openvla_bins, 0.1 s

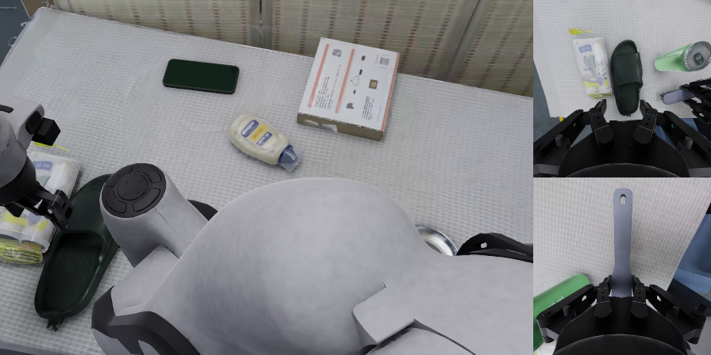R -143 166 827, -1 47 88, 3 88 -47, 36. L -338 55 768, 0 49 87, 96 26 -14, 65. Camera 867, 0 -48 -87

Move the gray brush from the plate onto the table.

125 129 129 128 128 127 0 128 128 128 128 128 128 196
